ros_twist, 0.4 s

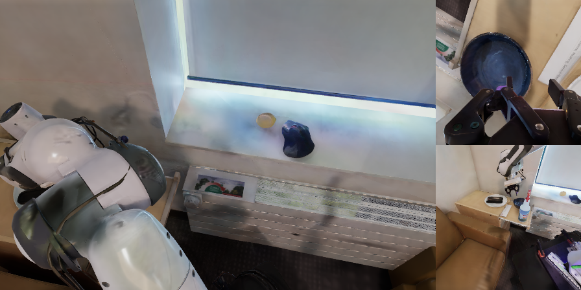R 672 101 123, -10 -25 -96, 26 93 -27, 51. Camera 9 -3 988, 53 -30 -79, -49 -87 0

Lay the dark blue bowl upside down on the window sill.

twist: {linear: {x: 0.019, y: 0.003, z: -0.030}, angular: {x: 0.02, y: 0.00, z: 0.01}}
gripper: {position: 0.047}
